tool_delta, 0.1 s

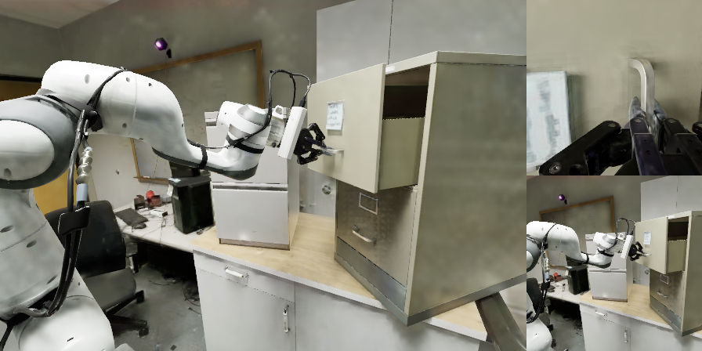R 197 108 726, 91 36 20, -35 93 -9, 12. Camera 639, -1 24 97, 100 5 0

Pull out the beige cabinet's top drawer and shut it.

R499498510500501501488
